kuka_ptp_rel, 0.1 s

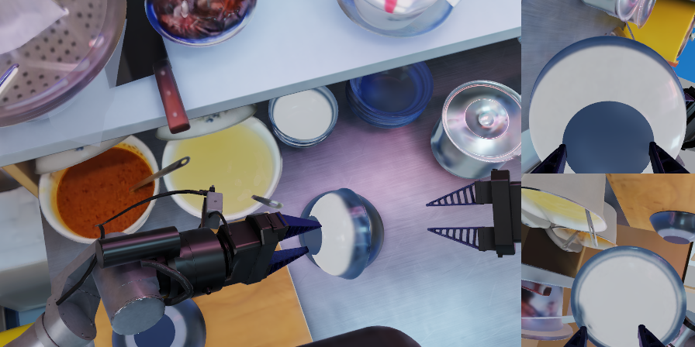R joints 4 -51 -37 -105 -119 92 6, 296 -285 278, 34 80 -48, -93 22 -30, 35. L joints -46 48 -37 -121 87 46 7, 317 -95 274, 11 -90 -41, 34 -36 87, 55. Camera 124 31 1084, 36 -10 -93, -26 -96 0

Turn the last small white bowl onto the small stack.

R: PTP_REL {A1 1.27, A2 2.22, A3 -1.23, A4 0.01, A5 -3.13, A6 1.16, A7 -0.31}
R: GRIP(35.7)
L: PTP_REL {A1 1.84, A2 -2.19, A3 0.49, A4 1.56, A5 2.09, A6 -2.39, A7 2.54}
L: GRIP(31.4)
